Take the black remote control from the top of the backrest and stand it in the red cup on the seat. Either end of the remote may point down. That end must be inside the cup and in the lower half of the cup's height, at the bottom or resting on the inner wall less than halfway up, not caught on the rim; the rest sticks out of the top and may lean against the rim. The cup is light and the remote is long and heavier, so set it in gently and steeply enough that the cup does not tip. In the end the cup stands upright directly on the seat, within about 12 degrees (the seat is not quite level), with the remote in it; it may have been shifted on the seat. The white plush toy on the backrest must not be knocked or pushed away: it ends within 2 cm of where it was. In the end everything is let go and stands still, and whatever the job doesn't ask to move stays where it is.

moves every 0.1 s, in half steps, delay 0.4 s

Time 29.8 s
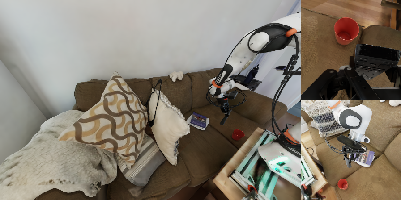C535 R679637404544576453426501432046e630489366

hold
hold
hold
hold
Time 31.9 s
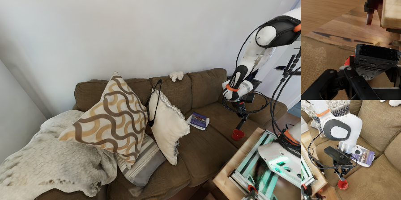C535 R702632385551572453427507432046e634484363

R520526500
R516524502
R510520504
R506516506
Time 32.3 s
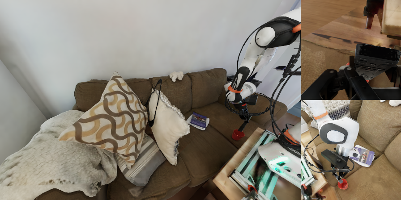C535 R704633383551573453427508433046e634484364

R504514508
R504512508
R504512508
R504510508
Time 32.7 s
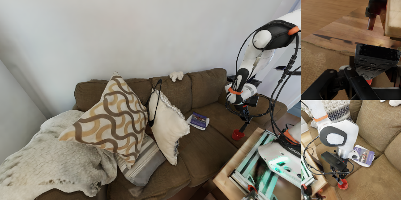C535 R705635382551572454427508432046e634486365

R502506508
R502504506
R500500502
hold
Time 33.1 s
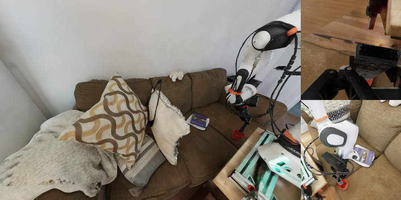C535 R706636383551572454427508432046e634487366

hold
R498498498
R498498498
R498498498
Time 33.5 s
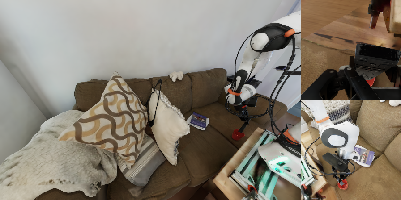C535 R706637383552572454427509432046e634488367

R498498498
R498498498
R498498498
R498498498
R498498498
R498498498
R498498498
R498498498
R498498498
R498498498
R498498498
R498504498
R500510498
R500512498
R502518498
R504524500
R508526500
R510528502
R512532508
R510532510
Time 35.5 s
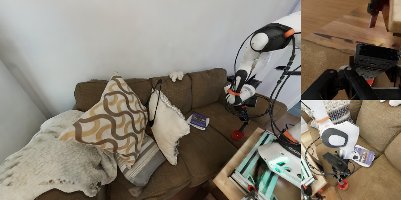C535 R705638383551572453427508432047e634488367

R510534512
R512536512
R512534512
R512534512
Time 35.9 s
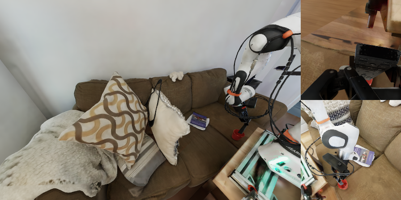C535 R706640382551572453426508433047e634490368

R512536512
R510534510
R512534510
R512536510
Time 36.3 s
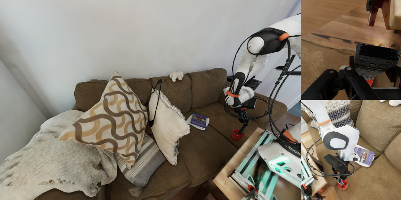C535 R706642382551572453426508433047e634492370

R512534510
R512536510
R510536510
R510534510
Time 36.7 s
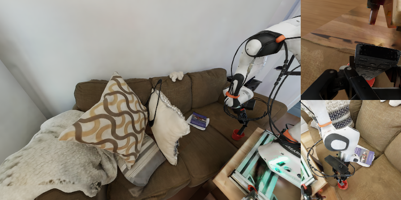C535 R707644382551572453426508433047e635494371

R510536510
R512536510
R512534510
R512536510
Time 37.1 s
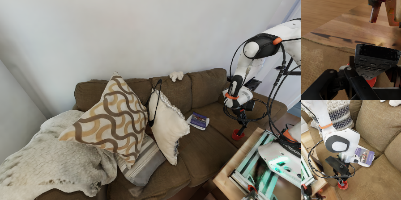C535 R707647382551572453426508433047e635497372

R512536510
R510536508
R510536508
R510538508
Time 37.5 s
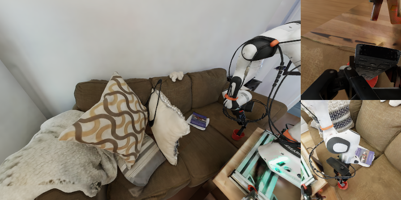C535 R707649383551572453426508433047e635498374

R510536508
R512536510
R514536510
R514536510
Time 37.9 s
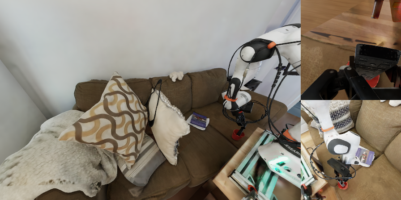C535 R708652383551572453426508433047e635501375

R516534512
R518532514
R516528514
R518524516
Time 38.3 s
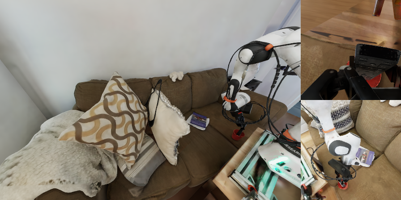C535 R709654383551572453426508433047e636503376

R520520518
R520518516
R520516518
R522514518
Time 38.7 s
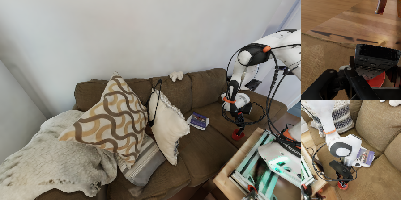C535 R710656385551572453426509433047e637505377

R522512516
R524510516
R526510516
R526508516496494502490
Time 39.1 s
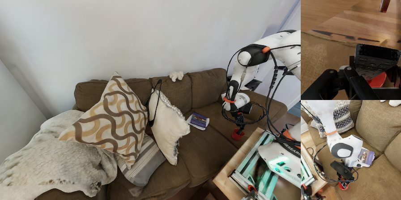C535 R711656386551572453426509434047e638505378

R528508516496494502490
R528506516496496504490
R528506514494496502490
R530504514494496502490
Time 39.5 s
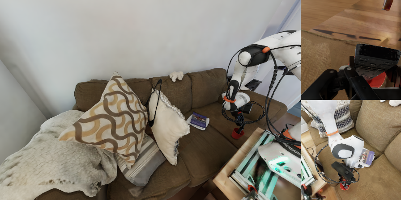C535 R712656388550573454425510434047e639506378

R528504514494496502490
R526504514494494502490
R526506514494494502490
R528504514492494502490
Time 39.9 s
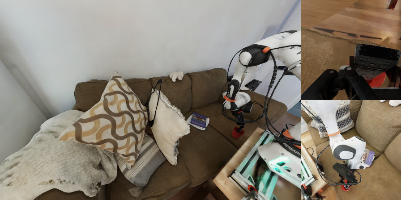C535 R715656390549574454425509434047e641506379

R528504514492496502490
R528506514492496502490
R528506514494496502490
R526508512494496502490
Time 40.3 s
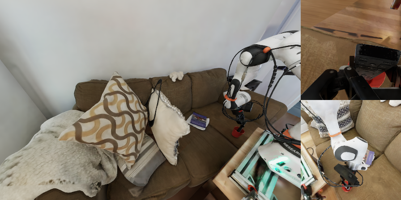C535 R716656392549574454425508434047e643506379

R526508512494494502490
R526508512492494504490
R524508512492494504490
R526508514492496502490
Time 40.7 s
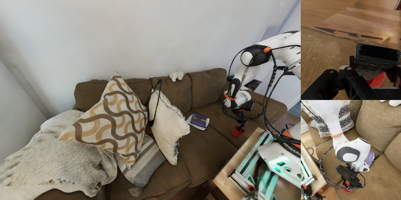C535 R719655394548574453425507434047e645506379

R524508514494496502490
R522510514494496502490
R522510512494496504490
R524510512494496504490
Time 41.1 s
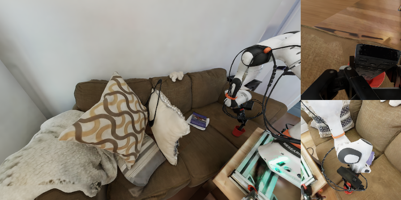C535 R721654395547574453425505434047e647506380

R522512512494496504490
R524512514494496504490
R522512514492494504490
R522512512492494504490
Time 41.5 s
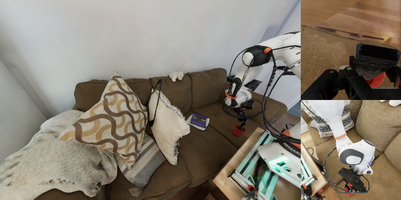C535 R723654397547574452425505434047e648507380

R522514514494494502490
R522514514494496502490
R522514512494496502490
R514518506494496502490
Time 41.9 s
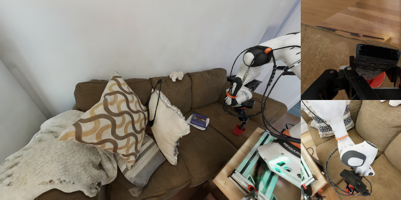C535 R725654399546575452425503434047e651507381

R508524500494496502490
R504524496494496502490
R504526496494494500490
R506526498496496500490
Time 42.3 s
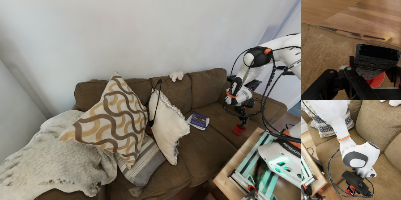C535 R727654401546575452425503434047e652508381

R508528500
R508528502
R508530502
R508532504
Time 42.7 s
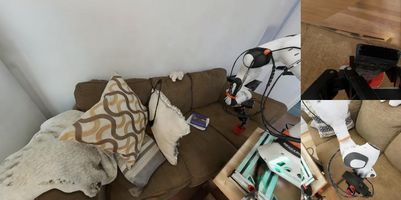C535 R727656400546574451425502433047e652509382

R508532504
R508534504
R508534504
R508534504
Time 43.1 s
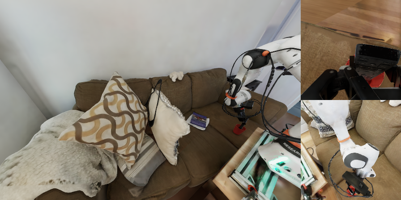C535 R727658400546574451426501433047e652511382

R508534504
R508534504
R508536504
R508536504
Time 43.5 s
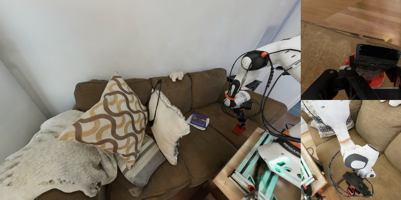C535 R727660400546574451426501433047e652513383

R508536504
R508536504
R508532504
R508528504
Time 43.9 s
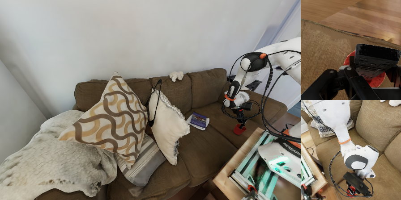C535 R727662400546573450426501433047e653515383

R500500500500500500490
hold
hold
hold
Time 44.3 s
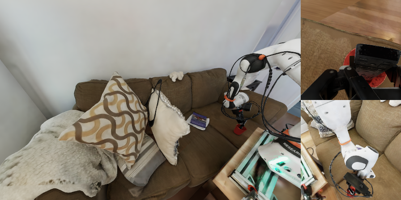C535 R727663400546573450426501433047e653516384

R500502500
hold
R500504500500500500540
R500504500500500500540
R500502500500500500540
R500502500500500500534
R500502500500500500524
R500502500500500500514
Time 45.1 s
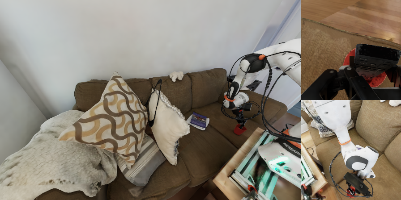C535 R727663400546573450426501433055e653516384

R500502500500500500505
hold
hold
hold
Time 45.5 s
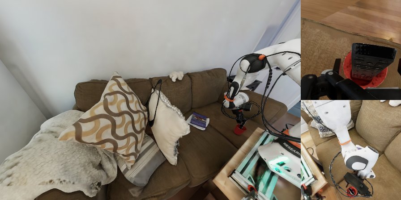C535 R727663400546573450426501433089e653516384

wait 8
R494492506
R488482514
R476464526
R464448536
R452434542
R446424548
R446426546
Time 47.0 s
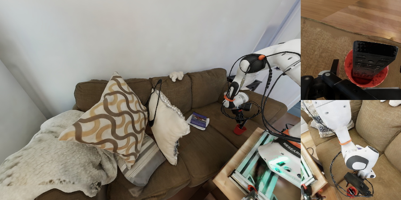C535 R727663401546574451426502433089e652515383

R448432542
R456442536
R462452530
R468460524
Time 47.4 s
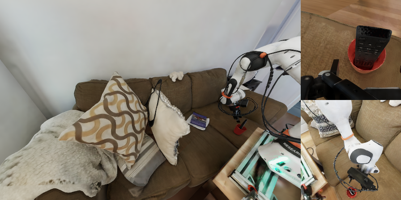C535 R720655410547574451427502432089e650512382

R472466518
R478472512
R482476508
R486478502
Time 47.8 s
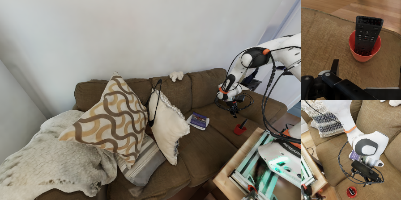C535 R715650416547574451427502432089e648509381

R490480498
R492482494
R492482494
R492484494
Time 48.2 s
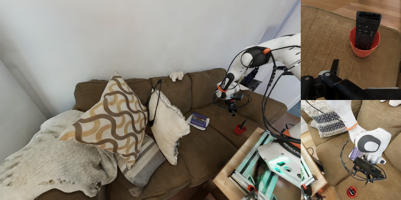C535 R713648418547574451427502432089e647508381

R492484494
R494488496
R496492496
R498496494
